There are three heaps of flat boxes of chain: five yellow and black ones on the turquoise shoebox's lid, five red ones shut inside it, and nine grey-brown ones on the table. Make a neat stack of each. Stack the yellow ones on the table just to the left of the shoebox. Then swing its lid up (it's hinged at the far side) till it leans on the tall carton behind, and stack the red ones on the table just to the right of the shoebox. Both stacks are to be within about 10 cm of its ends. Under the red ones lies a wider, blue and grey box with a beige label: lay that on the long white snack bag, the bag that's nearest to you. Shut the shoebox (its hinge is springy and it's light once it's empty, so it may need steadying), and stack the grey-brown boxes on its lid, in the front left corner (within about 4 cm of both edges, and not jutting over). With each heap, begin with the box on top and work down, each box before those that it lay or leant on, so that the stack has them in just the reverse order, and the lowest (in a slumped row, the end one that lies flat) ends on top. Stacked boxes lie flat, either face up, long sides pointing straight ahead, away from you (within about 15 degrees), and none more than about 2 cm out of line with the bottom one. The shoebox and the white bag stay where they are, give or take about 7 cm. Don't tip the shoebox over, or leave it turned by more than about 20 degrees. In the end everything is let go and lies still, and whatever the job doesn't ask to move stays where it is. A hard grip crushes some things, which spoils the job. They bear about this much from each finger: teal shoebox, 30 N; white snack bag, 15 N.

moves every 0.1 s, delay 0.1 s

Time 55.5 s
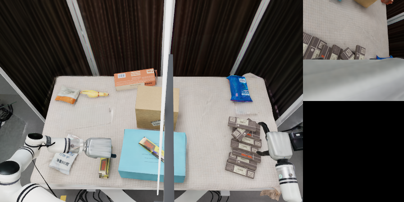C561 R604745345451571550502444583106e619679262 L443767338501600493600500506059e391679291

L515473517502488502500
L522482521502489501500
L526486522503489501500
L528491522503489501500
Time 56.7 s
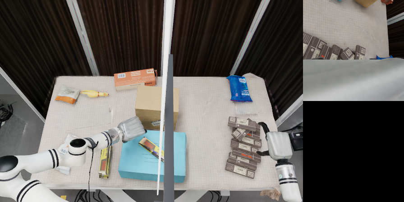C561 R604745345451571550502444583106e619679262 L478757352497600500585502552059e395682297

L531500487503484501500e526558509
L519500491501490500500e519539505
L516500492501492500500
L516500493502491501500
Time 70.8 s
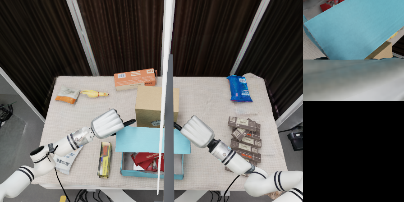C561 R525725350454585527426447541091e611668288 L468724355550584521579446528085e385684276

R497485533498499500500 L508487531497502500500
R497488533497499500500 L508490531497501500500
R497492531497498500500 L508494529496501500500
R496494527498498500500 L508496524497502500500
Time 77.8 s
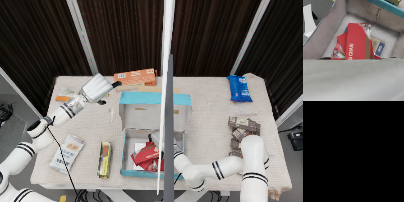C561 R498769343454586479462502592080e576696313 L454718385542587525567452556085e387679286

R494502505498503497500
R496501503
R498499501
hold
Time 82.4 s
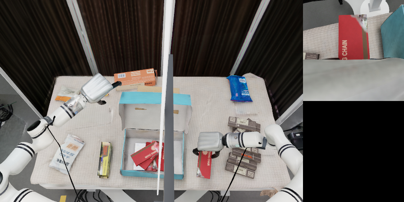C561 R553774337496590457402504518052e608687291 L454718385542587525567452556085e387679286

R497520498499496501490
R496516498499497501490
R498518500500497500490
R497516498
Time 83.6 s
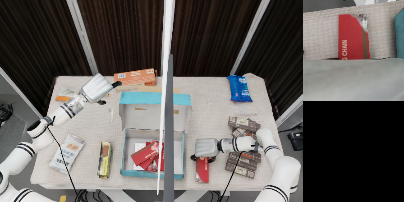C561 R553790336498590456401504513052e598702296 L454718385542587525567452556086e387679286

R499507499
R499504500
hold
hold
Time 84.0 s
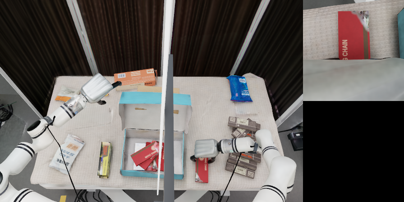C561 R553792336498590456401504513051e596703297 L454718385542587525567452556086e387679286

hold
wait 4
R499500500500500500526
R500500500500500500526
R500500500500500500515
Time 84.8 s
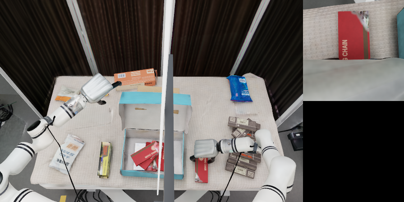C561 R552792336498590456401504512064e596704297 L454718385542587525567452556086e387679286

R500500500500500500505
hold
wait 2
R500482500500501500509
R500465500500501500509
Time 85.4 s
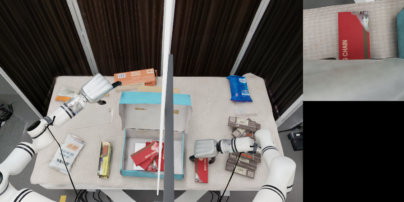C561 R551790335497589455401503512068e599700295 L454718385542587525567452556086e387679286

R504452502502506499507
R503449502502510499500
R500445501502512499500
R496443501501512498500
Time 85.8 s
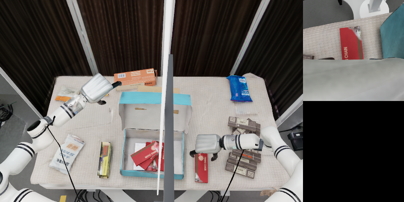C561 R551772335493590456402503521072e608687289 L454718385542587525567452556086e387679286

R489449500501511498500
R485455500502510498500
R480466499501509499500
R478474499501508499500
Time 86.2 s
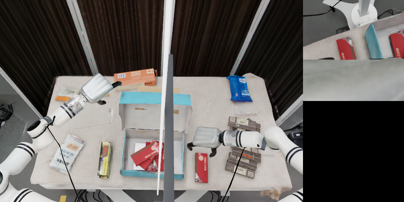C561 R543751335488590458407505537072e613669283 L454718385542587525567452556086e387679286

R473483498501507499500
R470488497501507499500
R468494497501507499500
R467498498501507499500
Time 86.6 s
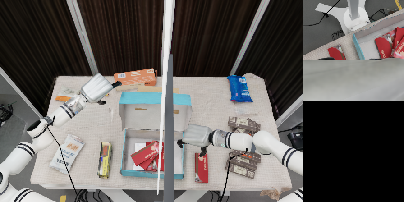C561 R531746334484590460412505546072e610661286 L454718385542587525567452556086e387679286

R466500501501507499500
R466500503501507499500
R466500505501508499500
R466500506501508499500
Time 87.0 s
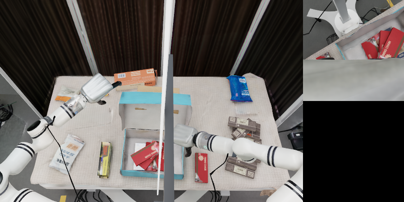C561 R517746335480591462417505556072e601657296 L454718385542587525567452556086e387679286

R466501509501508499500
R467503510500508499500
R468507511500508499500
R469510512500509499500
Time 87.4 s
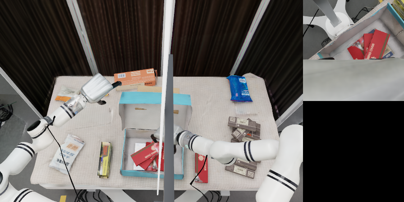C561 R504746339477591465424506565072e586656308 L454718385542587525567452556086e387679286

R471516510500509499500
R473521509500508499500
R479528506500508499500
R483531505500509500500
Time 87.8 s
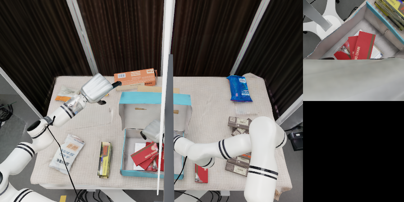C561 R493754343474591469432506574072e572663316 L454718385542587525567452556086e387679286

R489531503500508500500
R493527502500507499500
R496523502500506499500
R498513501500503500500
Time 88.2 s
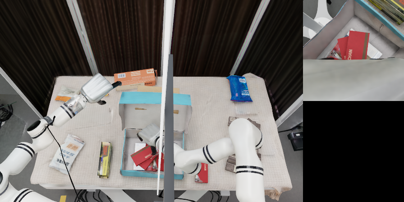C561 R490765344472592471440506580072e564673319 L454718385542587525567452556086e387679286

R500511501500503500500
R501511502501504499500
R501512500500503499500
R500510500
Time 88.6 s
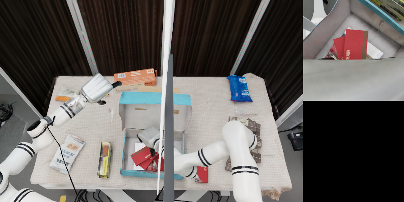C561 R489769344471592473443506582072e561678320 L454718385542587525567452556086e387679286

R501508502500502500500
R501509501500503500500
R501508501500503500500
R501508500
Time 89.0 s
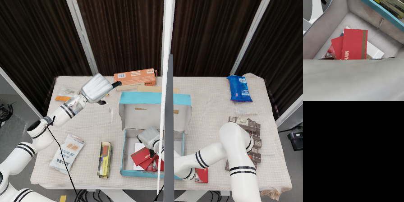C561 R489771344470592473444506583072e560681320 L454718385542587525567452556086e387679286

R502505501
R502503501
R502501502
R501501501
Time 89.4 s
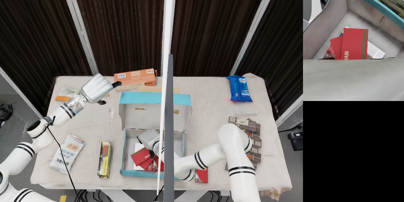C561 R489773344470592474445506583072e559682320 L454718385542587525567452556086e387679286

hold
hold
R502500501
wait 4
R501509501500503500500
R502518501500504500500
R502523499500504500500
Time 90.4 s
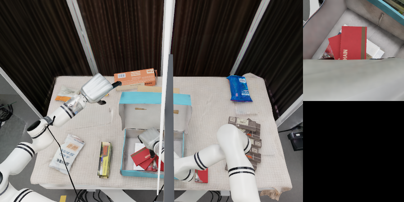C561 R490776345469592475448506585072e558685319 L454718385542587525567452556086e387679286

R501522499500503500500
R500513499500502500460
R500505499500501500460
R499500501500500500479
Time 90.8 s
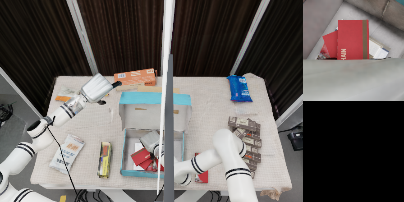C561 R490782345468592476451506587054e557690318 L454718385542587525567452556086e387679286

R499500501500500500482
R499500501500500500482
R499500500500500500482
R499483500501496500490
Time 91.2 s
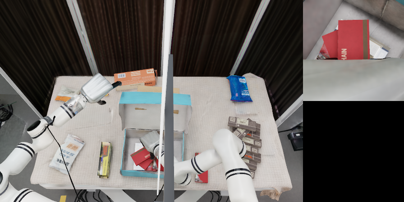C561 R490782345468592476451506587054e558689318 L454718385542587525567452556086e387679286

R499466499501492501490
R503457501504491504490
R508459499506492506490
R518470493505493507490
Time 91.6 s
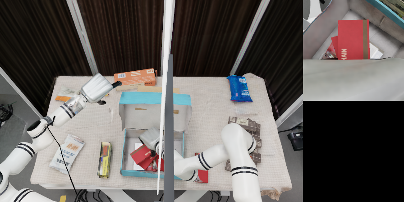C561 R491768344467591476441500581054e566681318 L454718385542587525567452556086e387679286

R527479491505493507490
R533489488504494506490
R533493487504494505490
R533497486504493505490
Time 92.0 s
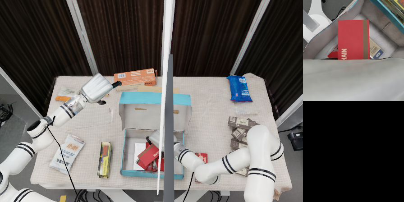C561 R502761339461590479434489575054e585679312 L454718385542587525567452556086e387679286

R534499486504493505490
R536501486505494505490
R536501488505494505490
R537502490504492503490
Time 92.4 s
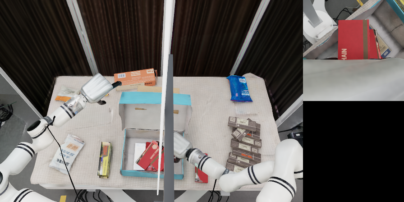C561 R513760334455587480430480568054e600680301 L454718385542587525567452556086e387679286

R538503493503491500490
R539503497501489496490
R538502499500487493490
R538502502500486492490
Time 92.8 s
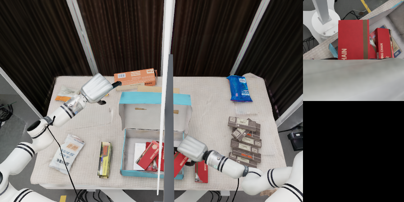C561 R528761330459587472420480557055e607673294 L454718385542587525567452556086e387679286

R537501503500486493490
R536505504500486493490
R534508504499486493490
R530515503498486493490
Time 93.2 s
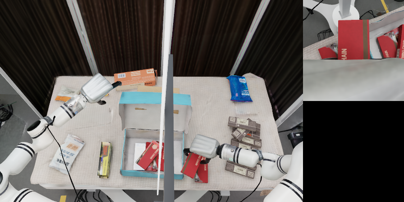C561 R543763331472589463410489542055e603666298 L454718385542587525567452556086e387679286

R526519502498486494490
R518526500498486494490
R512531500498486494490
R504531499497487496490
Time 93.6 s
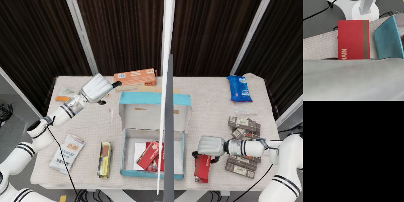C561 R552773332488589457403499524055e598672304 L454718385542587525567452556086e387679286

R500526499497489496490
R497521498498491497490
R498516499499495499490
R499514499
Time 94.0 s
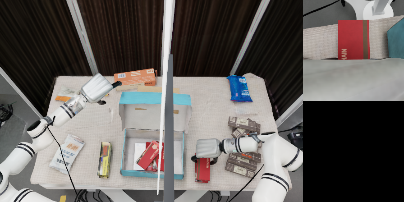C561 R552782332497588453401504513055e593682308 L454718385542587525567452556086e387679286

R499512499
R499507498
R500506498
R500506499
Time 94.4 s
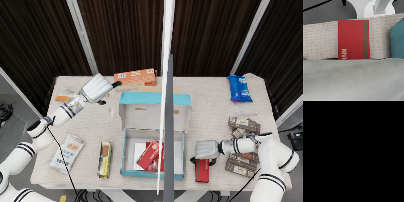C561 R552785332497588453401503512055e592686308 L454718385542587525567452556086e387679286

R500508498
R499507499
R500507499
R500504499
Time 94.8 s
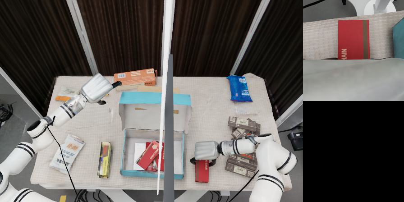C561 R552788332497588453401503512055e591689307 L454718385542587525567452556086e387679286

R500502498
hold
hold
R499500499500500500522
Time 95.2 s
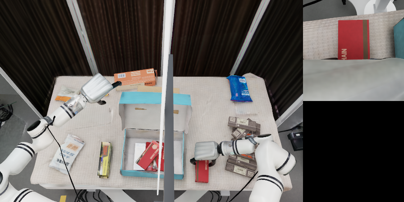C561 R552789332497588453401503512055e591690307 L454718385542587525567452556086e387679286

R500500499500500500522
R500500500500500500515
R501500501500500500505
hold
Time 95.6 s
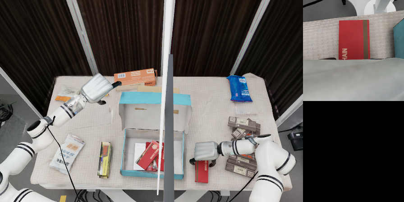C561 R552789332497588453401503512065e591689307 L454718385542587525567452556086e387679286

hold
hold
R500483499500501500509
R500465499501502500509
R498451504504506501507
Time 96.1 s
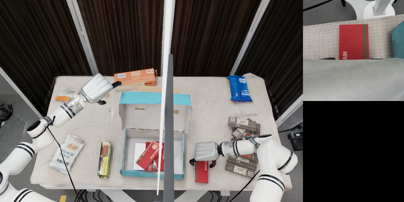C561 R551783330496588453401503513071e593682307 L454718385542587525567452556086e387679286

R494448504506510502500
R486457502505510503500
R479467501505509502500
R472479500504508502500
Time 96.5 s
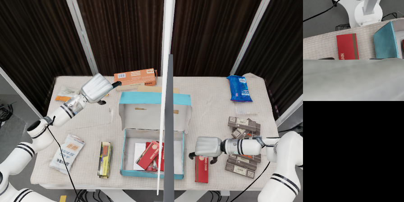C561 R547767331488591459403499524072e598666303 L454718385542587525567452556086e387679286

R469484499504509502500
R467491498504509502500
R466495497502509503500
R465498498502508503500
